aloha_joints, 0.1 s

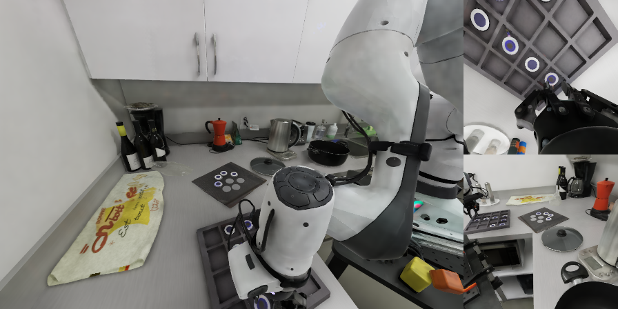R joints 31 43 24 -117 -36 153 -15, 303 489 46, 0 1 -100, -99 -12 0, 37. Camera 299 654 498, 49 -74 -46, -83 -56 2
[0.537, 0.747, 0.427, -2.035, -0.637, 2.662, -0.254, 0.42]

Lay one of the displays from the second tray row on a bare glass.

[0.552, 0.780, 0.409, -2.006, -0.663, 2.665, -0.263, 0.41]
